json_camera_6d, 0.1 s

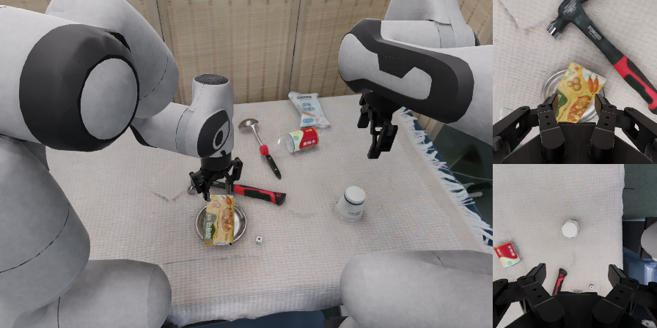R 258 -52 743, -1 66 75, 2 75 -66, 85. L -75 74 919, -1 75 66, 89 -29 36, 52. Camera 835, 1 -66 -75
{"right": {"position": [0.258, -0.052, 0.743], "rotation": [1.000, -0.005, 0.021, 0.017, 0.755, -0.656], "gripper": 0.085}, "left": {"position": [-0.075, 0.074, 0.919], "rotation": [-0.462, -0.591, 0.662, 0.887, -0.295, 0.355], "gripper": 0.052}}

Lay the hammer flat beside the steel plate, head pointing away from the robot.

{"right": {"position": [0.258, -0.051, 0.743], "rotation": [1.000, -0.005, 0.021, 0.017, 0.755, -0.656], "gripper": 0.085}, "left": {"position": [-0.080, 0.054, 0.942], "rotation": [-0.656, -0.522, 0.545, 0.755, -0.449, 0.478], "gripper": 0.052}}
